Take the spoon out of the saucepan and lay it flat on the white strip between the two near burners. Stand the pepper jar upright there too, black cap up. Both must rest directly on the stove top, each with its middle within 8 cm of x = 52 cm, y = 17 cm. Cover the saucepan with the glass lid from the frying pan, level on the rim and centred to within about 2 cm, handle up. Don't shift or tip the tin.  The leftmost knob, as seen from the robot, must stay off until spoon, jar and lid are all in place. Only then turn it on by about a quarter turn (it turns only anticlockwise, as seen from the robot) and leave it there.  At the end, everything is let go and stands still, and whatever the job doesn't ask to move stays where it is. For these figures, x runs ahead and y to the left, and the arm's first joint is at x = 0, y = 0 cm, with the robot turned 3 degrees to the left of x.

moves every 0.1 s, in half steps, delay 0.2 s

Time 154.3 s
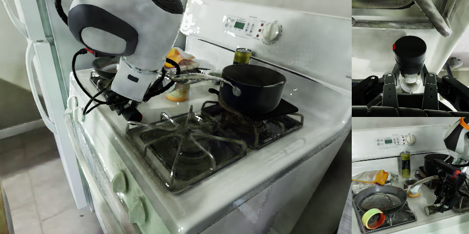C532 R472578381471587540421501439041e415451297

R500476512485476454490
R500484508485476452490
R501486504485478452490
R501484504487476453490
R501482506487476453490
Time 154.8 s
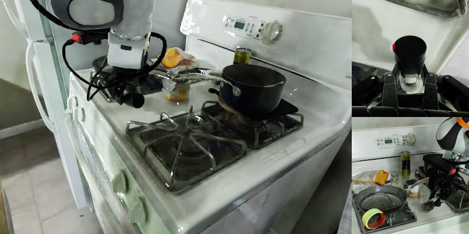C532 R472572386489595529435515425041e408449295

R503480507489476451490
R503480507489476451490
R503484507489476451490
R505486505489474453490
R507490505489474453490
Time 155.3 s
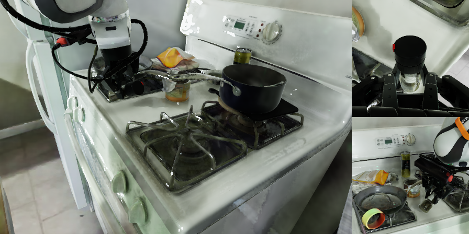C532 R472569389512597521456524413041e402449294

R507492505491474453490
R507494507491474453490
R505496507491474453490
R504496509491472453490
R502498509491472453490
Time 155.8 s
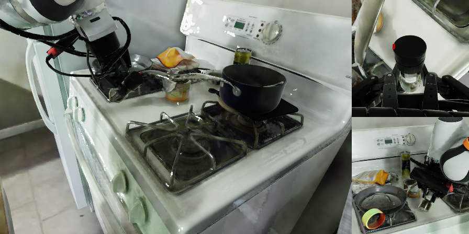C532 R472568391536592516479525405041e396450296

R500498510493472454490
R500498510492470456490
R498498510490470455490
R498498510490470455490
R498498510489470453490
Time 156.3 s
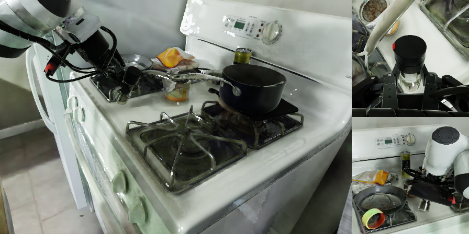C532 R473568393557580519504520402041e387452302

R498500508489470453490
R499502506487470453490
R499502504487470451490
R502510500490476459490
R503516494490484467490
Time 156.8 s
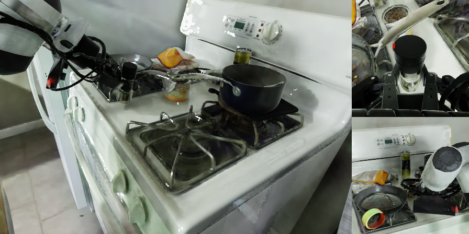C532 R472567397571565526526510404041e368462313

R506522491492488476490
R503526494493490482490
R501528496496490489490
R500528498496492491490
R498524498497494495490
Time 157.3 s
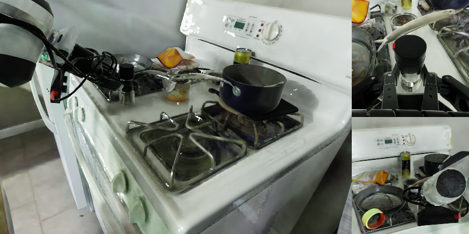C532 R473569397579554529534501406041e350481323

R498520498
R496518499
R494516499
R494518499501498506490
R494520499501498506490
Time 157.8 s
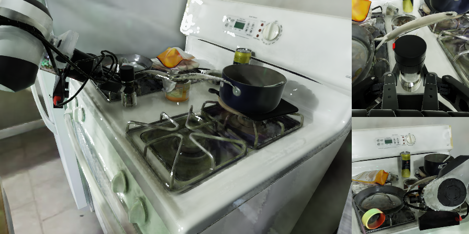C532 R474569397581551530536498407041e345489326

R496516497
R498512498
R498506498
R496506499
R496506499
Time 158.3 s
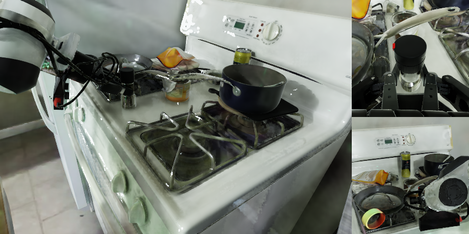C532 R473571397579552531537499407041e345490327

R496506497
R496506497
R496506497
R496506497500500502517
R496506497500500502517
R496506497500500502517
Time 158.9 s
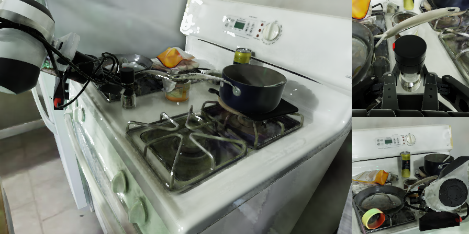C532 R473571397580552531537499407041e345490327

R498502500500500500510
R502492502
R503488505
R503488505
R503488505
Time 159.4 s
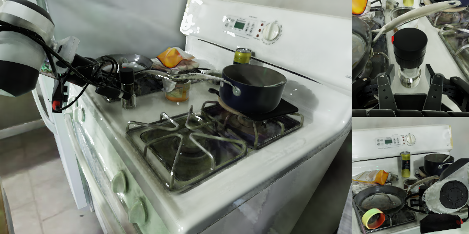C532 R472573396579553531537499407058e345491327

R503490505
R501492504
R499494504
R499496504
R499498504
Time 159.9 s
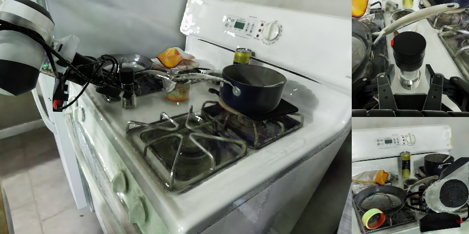C532 R473572396579553531536500407058e345490327

R490490500
R481484494
R474478489
R467480479
R465486473497502504500
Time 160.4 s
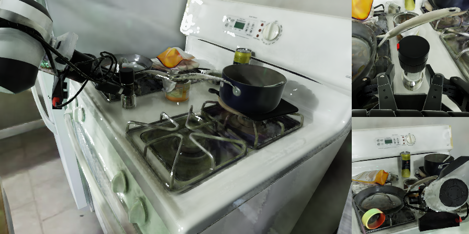C532 R472569398580551532537500407058e344489324

R465490469497504507500
R470494468494504509500e542406423
R474496468494504509500
R478498469494506511500
R481500470494508511500e564408431
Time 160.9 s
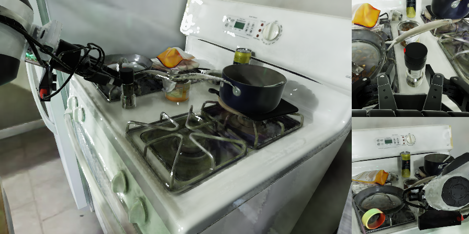C532 R466562396581549533537501407058e344481312

R487498473493510513500
R490498476493510513500
R498494477495516517500
R506490479497520518500
R514482482496526520500
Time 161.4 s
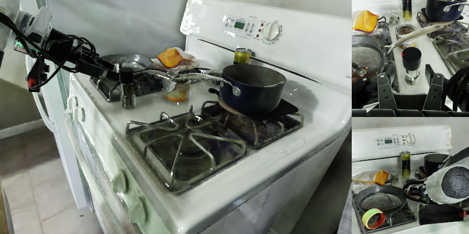C532 R465555394582550528532502405058e351469301

R519474487496528522500
R524468492498530522500
R527468497498530522500
R533476498498530522500
R535480501496528520500
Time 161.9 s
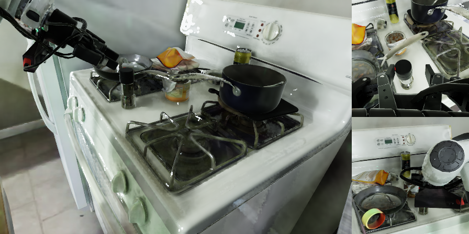C532 R469546390581556515514506401058e361460293

R551480502498530520500
R563478502498534522500
R589482505500538522500
R606488509501540525500
R618498513501538525500
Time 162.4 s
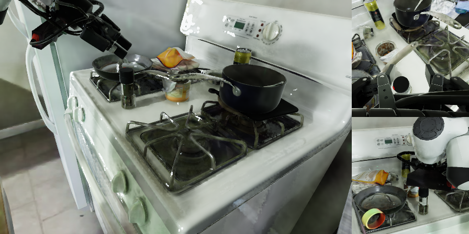C532 R478539389578562499493508401058e372456295

R621508518501538525500
R616512523504534523500
R613510526504534521500
R609508527506532520500
R607506527508532520500
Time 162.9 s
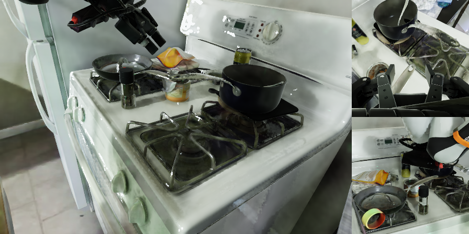C532 R500537388569570482470505405058e395452303

R607508527510532520500
R609510527510532520500
R607512527509532518500
R603514526509532518500
R597516525507532518500
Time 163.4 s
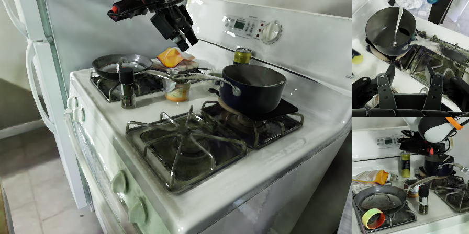C532 R519535389560575472453505412058e426455304

R595514525505532515500
R591510524503530515500
R589510524504530513500
R588512519504528513500
R589516515504526513500
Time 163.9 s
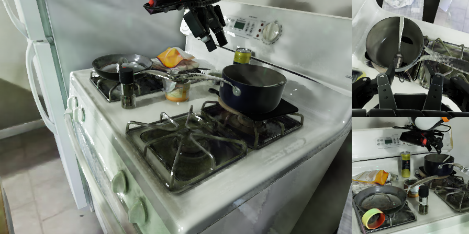C532 R536535390548581465438503422058e447467309

R583538504502522511500
R577560493500516508500
R558568487499510506500
R544564484497506504500
R526538493
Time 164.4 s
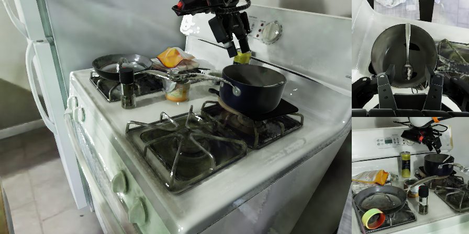C532 R550542389539584461429501430058e457478315

R518516501
R513502505
R511496506
R511498506
R509498506
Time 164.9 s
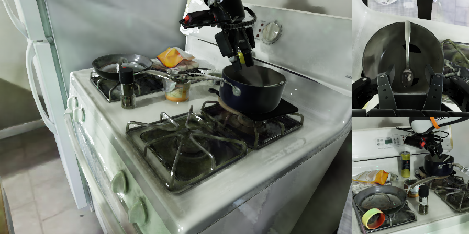C532 R552547388537584460428499431058e460481316

R509500506
R507502503
R504504503
R502504500
hold
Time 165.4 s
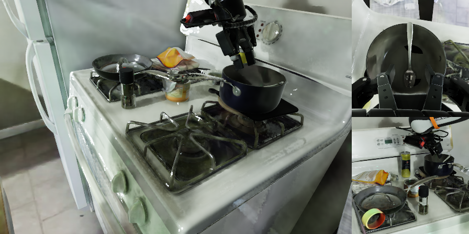C532 R553547388538584460428500431058e460482316

hold
hold
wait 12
R506514491500500500478
R511530484500500500478
R519548475500500500481
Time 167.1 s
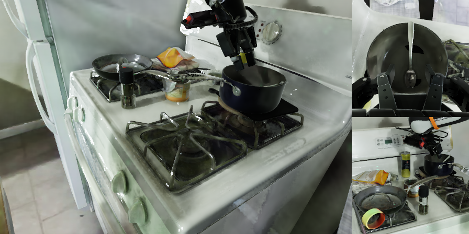C532 R554547388538584460428500431055e461482316

R526564472502500500492
R525566476
R525564478
R519552485
R514542491
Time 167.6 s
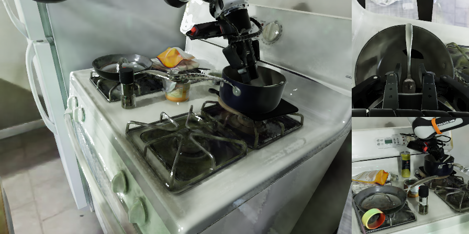C532 R558556383537583459427498432036e462484315

R507528495
R504518501
R502512502
R502510502
R502510502
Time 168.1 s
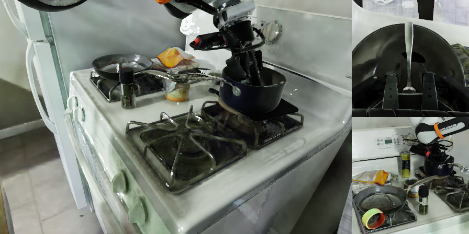C532 R559560382537583459427498432036e464485314

R502510502
R500508500
R498504500
hold
R496496501
R496496501
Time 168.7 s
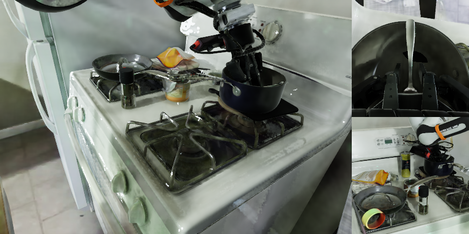C532 R560561382537584460428500431036e464485313

R498496500
R498496498
R501496496
R501496496
hold
hold
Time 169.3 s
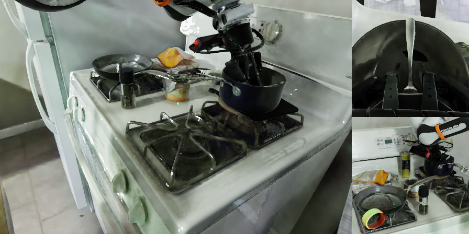C532 R559561382538584461428500431036e464485313

hold
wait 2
R500500500500500500464
R500500500500500500464
R500500500500500500467
R500500500500500500478
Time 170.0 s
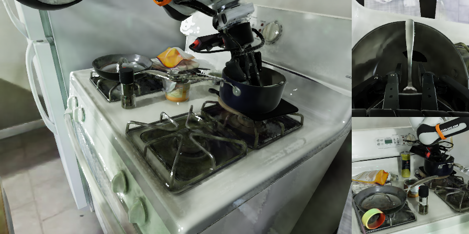C532 R559561382538584461428500431023e464484313

R500500500500500500488
R500500500500500500495
R500500500500500500495
R500500500500500500495
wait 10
R500484502
R498466502
R497444504
R495428505
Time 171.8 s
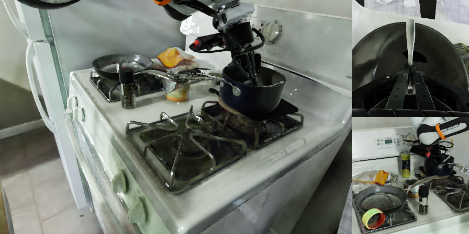C532 R560560382538584461428501431006e463484313

R491420504
R491416504499500506495
R489418506498500508495
R490420508498500508495
R486422508498498510495
